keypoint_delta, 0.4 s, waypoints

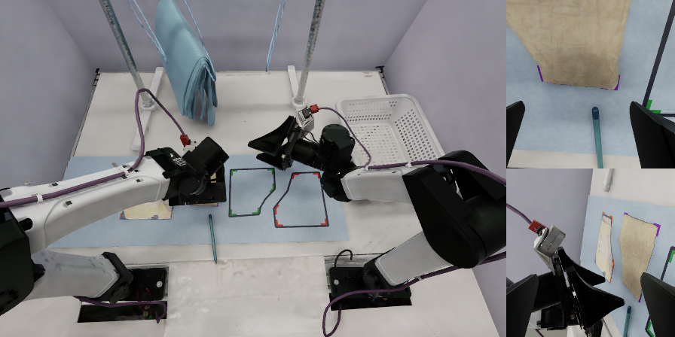R 29 543 326, -87 15 47, 25 95 16, 90. L -127 635 222, -5 94 34, 99 2 10, 91. Camera 692, 2 90 44, 100 -3 0

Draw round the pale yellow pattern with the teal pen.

R500502499499493500501502503 L500497500507499503498501502
